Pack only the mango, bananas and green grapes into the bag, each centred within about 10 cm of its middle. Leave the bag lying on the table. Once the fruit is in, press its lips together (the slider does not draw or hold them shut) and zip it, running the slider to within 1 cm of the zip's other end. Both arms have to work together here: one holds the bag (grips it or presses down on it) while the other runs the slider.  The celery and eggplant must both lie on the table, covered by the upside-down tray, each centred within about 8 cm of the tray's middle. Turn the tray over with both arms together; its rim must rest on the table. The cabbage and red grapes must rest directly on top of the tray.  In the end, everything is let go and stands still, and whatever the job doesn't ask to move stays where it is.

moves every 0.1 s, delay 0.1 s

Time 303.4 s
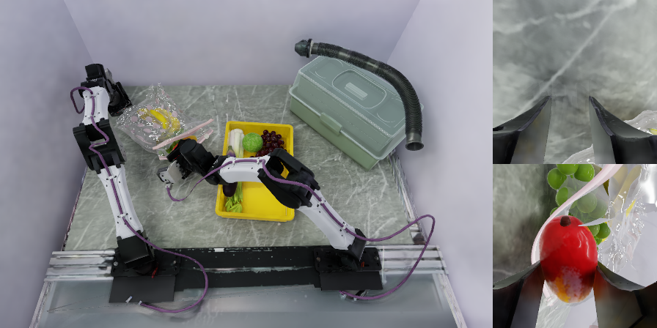C559 R446722401432549555461413530048 L385728448495583555586475544040

R496497499 L503500499
R496497499 L503500499
R497497499 L503500499
R497497499 L502500499
R498497499 L502501499
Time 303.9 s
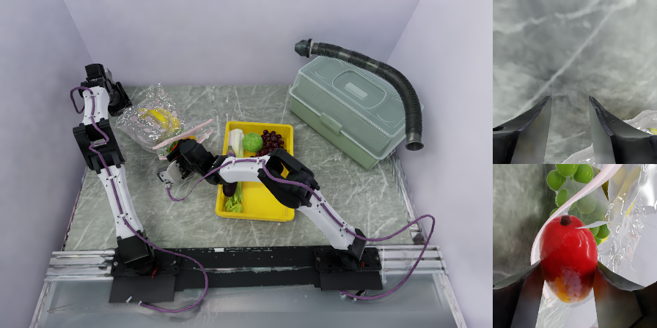C559 R446722401432549554461413530048 L385728448495583555586475544040

R498497499 L503501500
R498497499 L502500500
R498497499 L502500500
R499498499 L502501500
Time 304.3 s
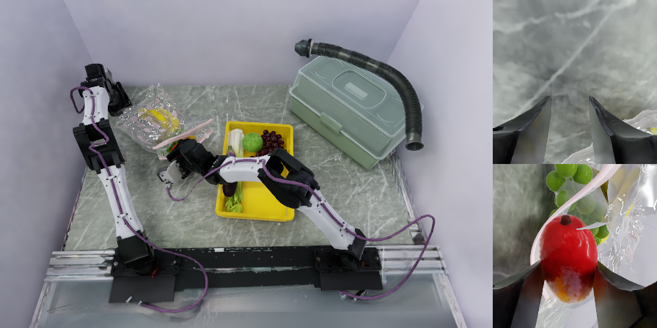C559 R445721401431549554462413530048 L385727448495583555586475544040

R499498499 L502502501
L502502501
L502502501
R501498501501501500514 L502502501
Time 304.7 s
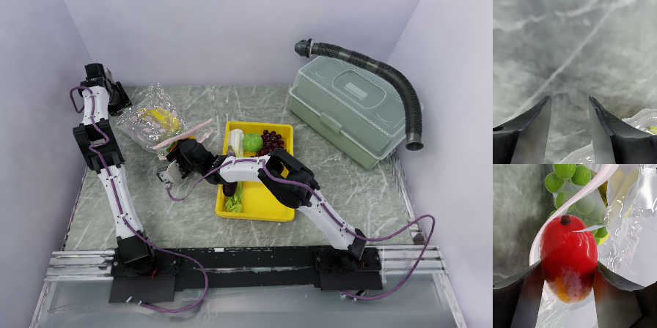C559 R445721401431548553462413530048 L385727448496583555586475545040

R501497501501501500513 L501502501
R501496501501501500512 L501502501
R503498501500501500505 L501502501
R506496498500501500505 L501502501
